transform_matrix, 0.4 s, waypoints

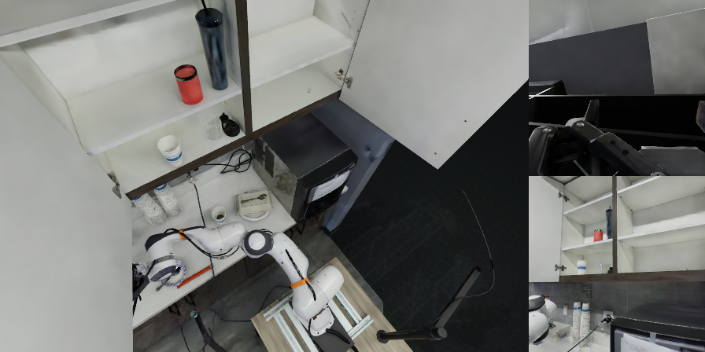R 428 684 659, -6 40 92, 21 -89 40, 88. Camera -36 291 1530, 47 -30 -83, -53 -85 0
matrix: -0.977 0.206 -0.059 0.428 -0.212 -0.892 0.399 0.684 0.029 0.402 0.915 0.659; gripper: 0.088

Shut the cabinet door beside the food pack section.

matrix: -0.967 0.247 -0.061 0.414 -0.250 -0.884 0.394 0.665 0.043 0.397 0.917 0.658
